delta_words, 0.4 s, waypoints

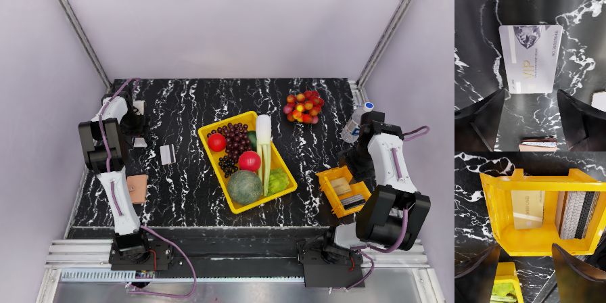R 392 837 401, 23 97 6, 31 -2 -95, 61. L -366 944 600, 1 99 15, 100 -1 0, 64. Camera 963, -1 86 50, 100 1 0

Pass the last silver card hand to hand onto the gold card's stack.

R tipaway 0 open 1 L down 7 away 4 tipaway 1 open 1
